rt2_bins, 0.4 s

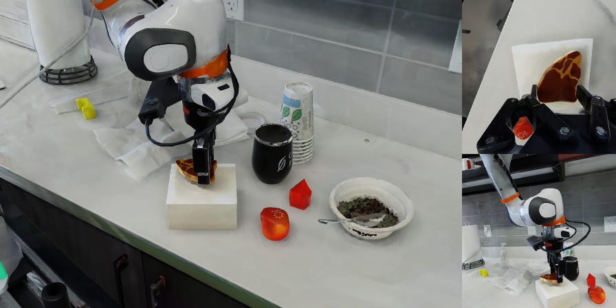R 396 -162 93, 1 0 -100, 76 65 1, 63. Camera -157 -792 687, 58 59 -55, 72 -70 1

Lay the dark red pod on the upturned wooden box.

0 128 128 123 128 128 128 185
